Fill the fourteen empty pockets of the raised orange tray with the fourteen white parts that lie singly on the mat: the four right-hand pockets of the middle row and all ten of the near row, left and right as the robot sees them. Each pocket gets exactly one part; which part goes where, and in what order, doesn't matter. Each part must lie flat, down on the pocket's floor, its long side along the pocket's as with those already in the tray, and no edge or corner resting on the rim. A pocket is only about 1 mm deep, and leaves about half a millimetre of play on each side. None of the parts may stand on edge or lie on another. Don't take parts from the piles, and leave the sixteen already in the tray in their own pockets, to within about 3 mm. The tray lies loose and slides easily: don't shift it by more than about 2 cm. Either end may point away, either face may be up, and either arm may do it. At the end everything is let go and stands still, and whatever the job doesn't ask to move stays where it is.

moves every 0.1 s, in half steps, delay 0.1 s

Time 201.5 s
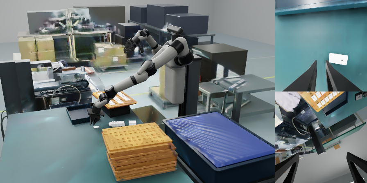C521 R479618774429564471501460408089e555643839 L431711653470595505590527534015e522623674

hold
hold
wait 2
L499508502
L498516503
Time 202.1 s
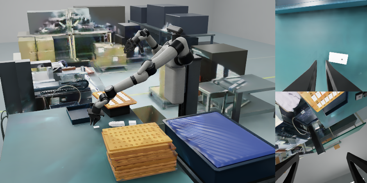C521 R479618774429564471501460408089e555643839 L431711653470595505590527534015e522623674

L499522506
L502528504
L503522499
L504518500
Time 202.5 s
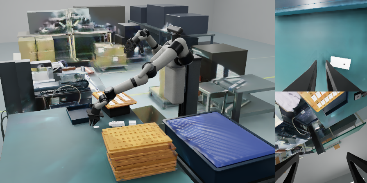C521 R479618774429564471501460408089e555643839 L430714654469595505590528534015e522626673

L504514500
L501510498
L501506498
L504508500
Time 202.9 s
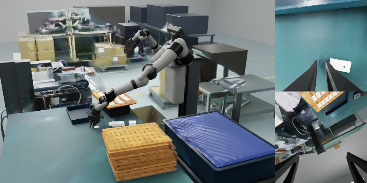C521 R479618774429564471501460408089e555643839 L430716654469595505590527534015e523629672

L504506500
hold
L501504498
L501504498
